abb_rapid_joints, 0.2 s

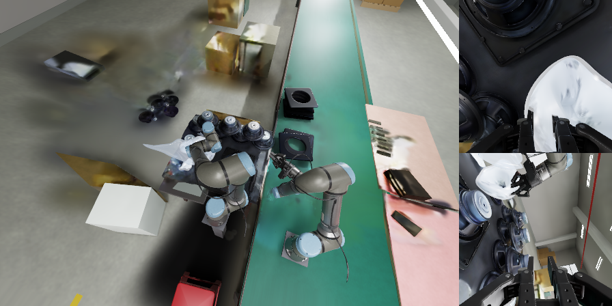R joints -54 -124 -131 74 117 -77, 475 52 249, 44 90 0, 22 -11 97, 24. L joints -45 -91 -123 -39 84 164, 469 522 159, 25 11 -96, -85 50 -17, 25. Camera -263 91 1304, 51 19 -84, 37 -93 1
T_ROB_R: MoveAbsJ [-54.0,-124.3,-130.8,73.8,117.0,-76.6], vmax, fine, tool0;
T_ROB_R: g_MoveTo 23.5;
T_ROB_L: MoveAbsJ [-44.9,-91.4,-122.8,-39.5,83.8,163.7], vmax, fine, tool0;
T_ROB_L: g_MoveTo 25.4;

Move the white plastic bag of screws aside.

T_ROB_R: g_MoveTo 24.0;
T_ROB_L: MoveAbsJ [-43.3,-92.1,-120.6,-45.3,83.9,164.7], vmax, fine, tool0;
T_ROB_L: g_MoveTo 0.0;
